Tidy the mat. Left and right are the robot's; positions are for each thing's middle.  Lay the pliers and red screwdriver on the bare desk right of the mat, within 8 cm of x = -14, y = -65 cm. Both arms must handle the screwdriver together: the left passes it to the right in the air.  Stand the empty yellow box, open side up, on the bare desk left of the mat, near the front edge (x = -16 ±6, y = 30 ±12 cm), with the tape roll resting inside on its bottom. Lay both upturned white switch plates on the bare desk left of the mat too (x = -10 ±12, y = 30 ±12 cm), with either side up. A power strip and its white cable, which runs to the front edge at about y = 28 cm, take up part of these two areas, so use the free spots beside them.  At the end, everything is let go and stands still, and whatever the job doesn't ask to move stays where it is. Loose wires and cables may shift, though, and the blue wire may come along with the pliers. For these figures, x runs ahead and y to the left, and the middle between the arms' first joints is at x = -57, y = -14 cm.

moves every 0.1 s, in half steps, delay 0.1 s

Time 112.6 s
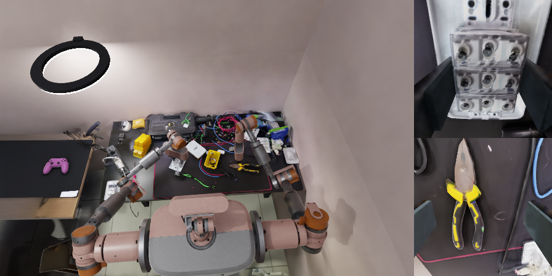C557 R549814420511599499514500599072e588780367 L450833425501600500594499465043e398768363

R596510451498506494500 L499450514
R565524467e541532463 L499440518
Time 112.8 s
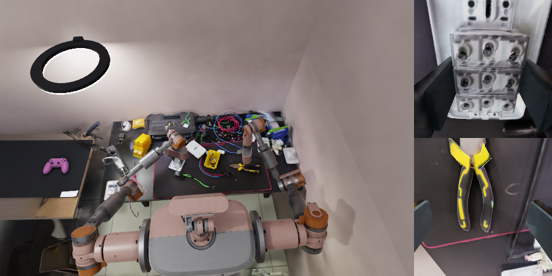C557 R559814414513599498516500599075e594783363 L449830426500600499594500465043e398766364

R537534483e522526468 L501438520
R513522491 L499464512e497472516
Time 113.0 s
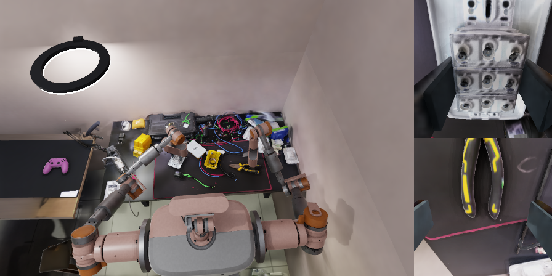C557 R564818413514599498517500599075e598786360 L450823428500600500594500465043e399763366

R504506496 L500488504e493486508
hold
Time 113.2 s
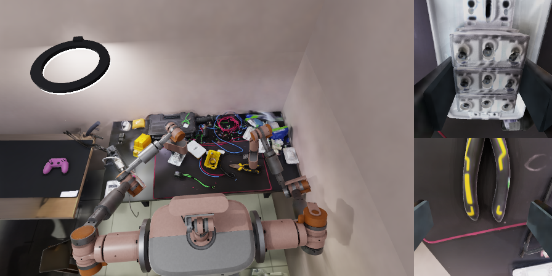C557 R564819412513599497517501599075e598787359 L450821428501600500593499465043e398761367

hold
hold
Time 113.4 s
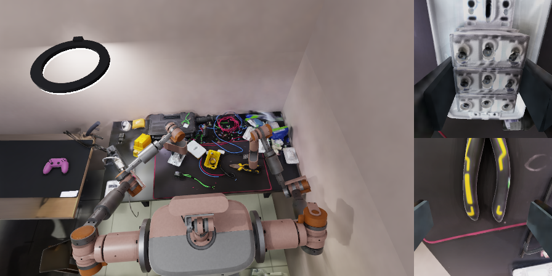C557 R564819412513599498517500599075e598787359 L449821428501600500594499465043e397761366

R502518502 L476500494500494500490
R506536504500500498500 L451500488500488500490
R510558505 L409500477500480502490
